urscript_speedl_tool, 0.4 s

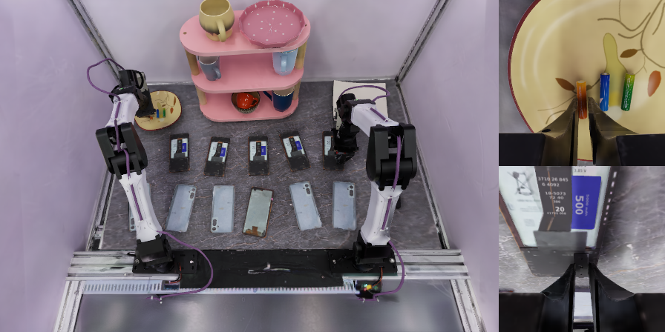R 283 970 515, 0 100 -1, 100 0 -6, 13. L -436 959 736, -9 84 53, 98 -3 21, 9. Camera 989, -4 89 46, 100 4 0

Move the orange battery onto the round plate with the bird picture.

speedl(in_tool([0.000, 0.000, -0.001, 0.00, 0.00, 0.00]), a=5) # right
rq_move(255) # right
speedl(in_tool([0.001, -0.001, -0.001, -0.01, 0.01, 0.01]), a=5) # left
rq_move(255) # left
